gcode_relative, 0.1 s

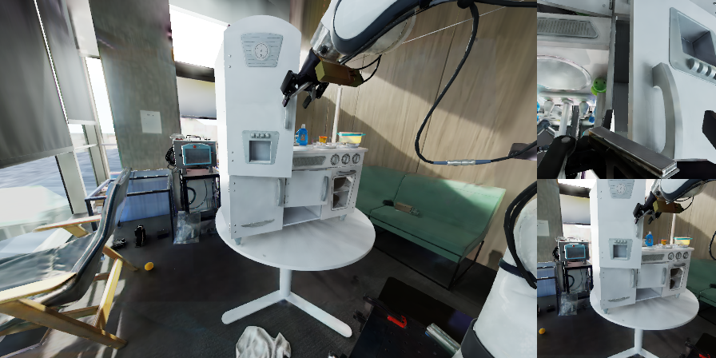R 543 -71 168, 69 -20 -69, 25 97 -2, 81. Camera 134 409 88, 71 -65 -28, -67 -74 3

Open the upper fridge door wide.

G91 G1 X4.0 Y-4.9 Z-0.1 A-0.2 B-0.4 C4.1 S88.0
